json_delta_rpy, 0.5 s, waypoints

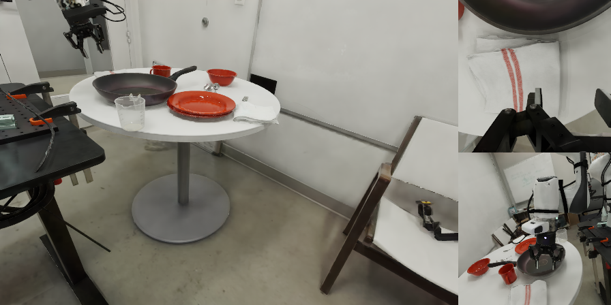R 448 300 131, 28 4 -96, -96 5 -28, 60. Camera 15 -763 336, 69 50 -52, 64 -76 11

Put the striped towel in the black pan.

{"arm": {"position": {"x": 23.2, "y": 34.4, "z": -25.5}, "rotation": {"roll": -2.9, "pitch": -3.9, "yaw": 7.2}, "grip": 0.68}}
